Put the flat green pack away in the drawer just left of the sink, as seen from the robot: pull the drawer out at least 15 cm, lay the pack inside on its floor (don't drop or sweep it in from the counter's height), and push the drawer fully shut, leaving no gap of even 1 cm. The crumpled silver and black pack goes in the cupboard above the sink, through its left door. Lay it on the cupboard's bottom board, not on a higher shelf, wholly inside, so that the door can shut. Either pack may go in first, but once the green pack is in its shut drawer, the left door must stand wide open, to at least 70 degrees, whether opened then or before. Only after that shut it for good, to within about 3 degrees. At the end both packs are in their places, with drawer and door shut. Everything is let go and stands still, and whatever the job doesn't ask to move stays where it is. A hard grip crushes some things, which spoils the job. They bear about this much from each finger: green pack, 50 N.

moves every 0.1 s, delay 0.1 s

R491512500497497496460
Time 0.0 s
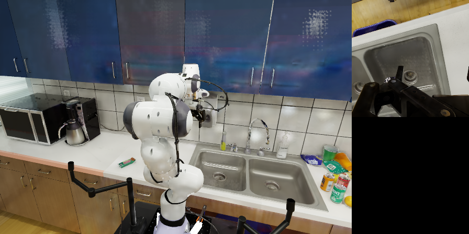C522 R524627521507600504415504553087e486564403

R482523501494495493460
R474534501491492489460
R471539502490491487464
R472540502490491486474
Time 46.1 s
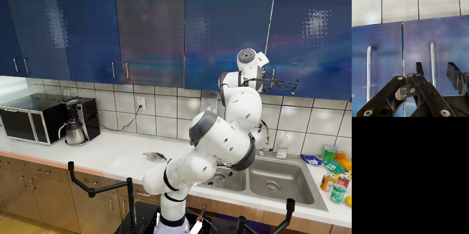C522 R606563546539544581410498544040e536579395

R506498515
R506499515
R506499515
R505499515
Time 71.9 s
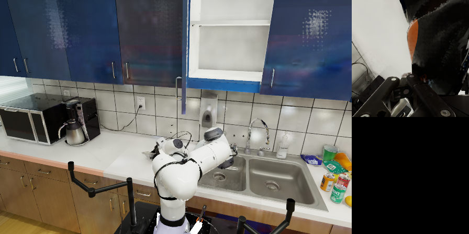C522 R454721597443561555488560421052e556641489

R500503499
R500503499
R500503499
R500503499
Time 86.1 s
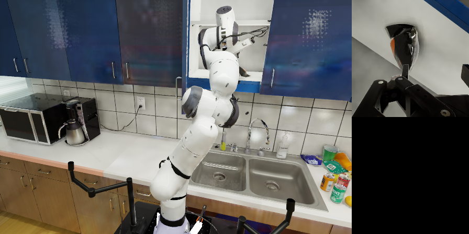C522 R580542568530572562412546489074e533567434

R482502459499500510500
R486501468500500509500
R486500466500501509500
R485502464500501509500
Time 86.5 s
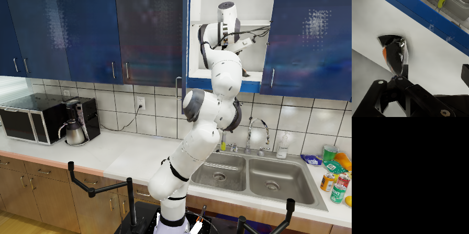C522 R576541557525576560409540488074e533567427

R483502459500501510500
R486501467501501508500
R487501465502501508500
R486502463502502508500
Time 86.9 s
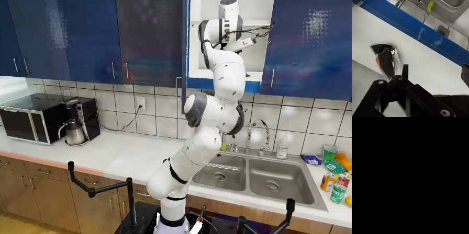C522 R571541547520578560407534488074e534568420

R483503457501502508500e504510463
R487502466501502507500e503509470
R487502464502502506500
R486503462502503506500
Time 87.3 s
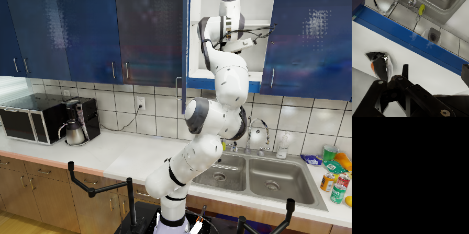C522 R567540536516579559405529488074e534570412

R483503457503503507500
R487503465503502506500
R487503463503502506500
R487504461503502506500
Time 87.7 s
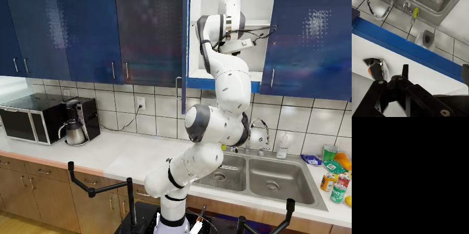C522 R562540526514579560404525490074e534573405

R485504456504503506500
R488503465503503505500
R488503462504503504500e499518466
R487504461504503504500
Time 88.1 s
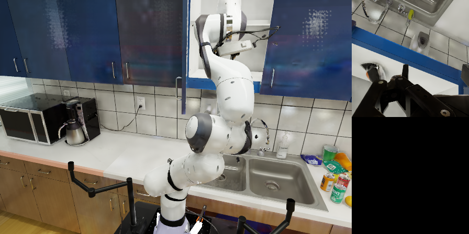C522 R558539515512578561403522491074e534576397

R486504456505504504500
R489504464504504504500
R489504462505504504500
R488505461505504504500
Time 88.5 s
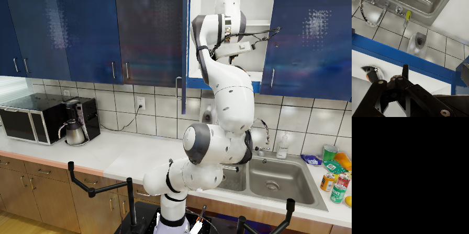C522 R553539504512576563402521494074e532581388

R486505456506504504500
R490504465505504503500
R489504463505504503500
R487505461505505503500
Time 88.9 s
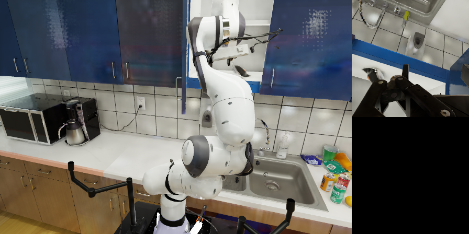C522 R548539492513574566402520497074e530587380

R484505457506506503500
R488504466505505503500
R487504464506506503500e487523473
R485505463506507503500e485524473
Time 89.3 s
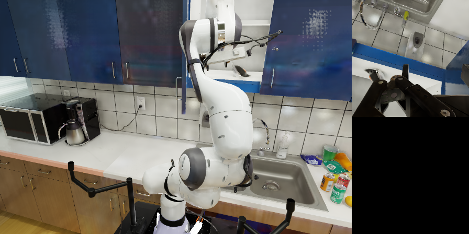C522 R543539483514571569402519500074e528591375

R482504460506508503500
R486504467505508503500
R484504467506509503500
R481504467506510503500
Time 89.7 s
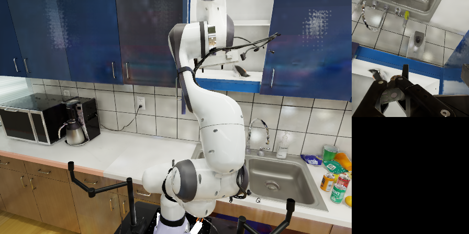C522 R537539473518569571402519506074e523596369

R477504464507512504500
R483503471506510503500
R479503473506512503500
R475503475506515503500
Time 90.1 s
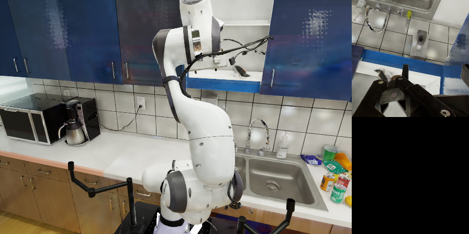C522 R529539465523565572403517516074e517600364

R471503476506517504500
R466502481506521503500
R463501486507523503500
R472501491506520503500
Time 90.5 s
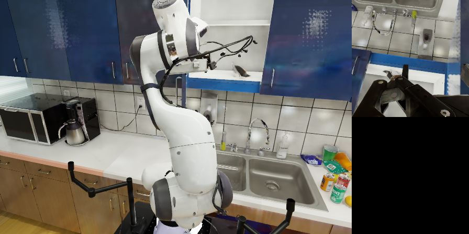C522 R517539461534563570406515532074e508602361

R472500497506521503500e453499497
R471499503506523504500
R477497505505519503500
R475495513505520503500
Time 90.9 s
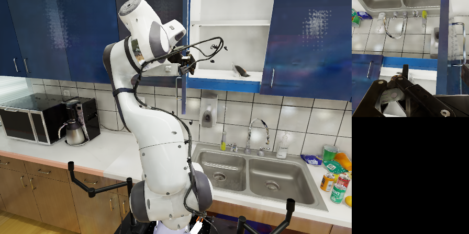C522 R505541461548560564415513552074e493600361

R474493519506520504500
R477492518506518504500
R480489526506516505500
R483487532507515505500
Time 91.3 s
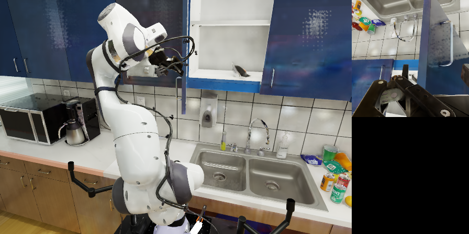C522 R498542467556560557424511564074e483597364

R483486538508515506500
R488486544507512506500
R492485547507510506500
R512485533506506505500
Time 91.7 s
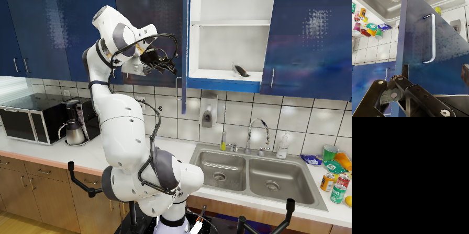C522 R494542479561561551432505573074e476591370

R529485518506504503500
R539485505505502502500
R547486499506501501500
R551488499505500500500
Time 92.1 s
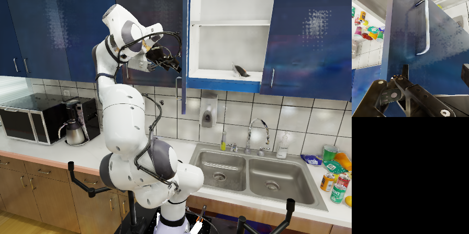C522 R502541485560563550435501576074e475587374

R548490500504499498500
R549492502503499498500
R549493504503498497500
R551493507503498497500
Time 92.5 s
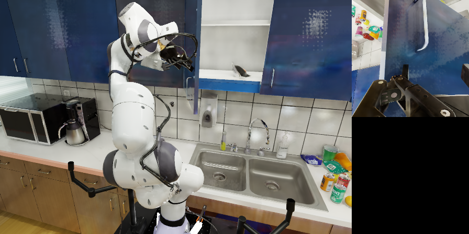C522 R516540486560563550436500577074e478587373

R540493505502498497500e512500497
R541493508502498497500e512497499
R542492511502499497500
R547491514502499497500
